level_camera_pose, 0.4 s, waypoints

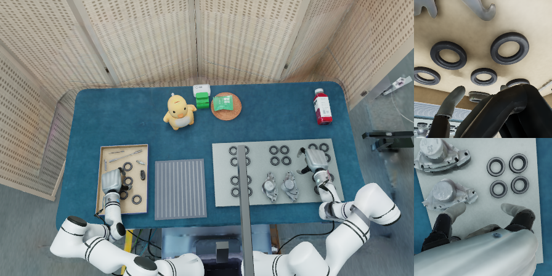R 403 1231 355, -25 97 3, 12 0 99, 57, tips 24 91 125, 19 138 143, -2 80 88, -16 86 79, -35 85 78. L -360 1307 297, 43 86 26, -52 0 85, 53, tips -8 84 128, 4 128 154, 10 74 84, 22 85 73, 39 88 65. Camera 1342, 0 93 36, 100 0 0
R601808339475597503512500599057t500500500i500500500m500500500r500500500l500500500 L410827324543586526448500585053t500500500i500500500m500500500r500500500l500500500

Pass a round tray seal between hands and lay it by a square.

R601808339475597503512500599060t500501499 L410831324543586526448500586061i500499500
